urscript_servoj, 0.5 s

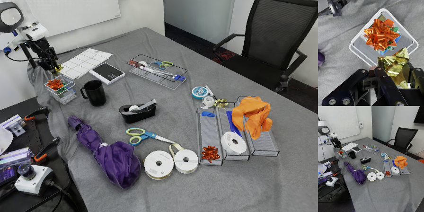R joints 21 -14 13 -165 -6 155 67, 313 189 157, 9 -5 -99, 49 87 0, 33. Camera 285 -726 614, 39 63 -68, 82 -57 -6
servoj([0.3622, -0.2381, 0.2246, -2.8799, -0.1115, 2.7001, 1.1649])
rq_move(160)

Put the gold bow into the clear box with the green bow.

servoj([0.3620, -0.2473, 0.2244, -2.8849, -0.1133, 2.6960, 1.1634])
rq_move(255)
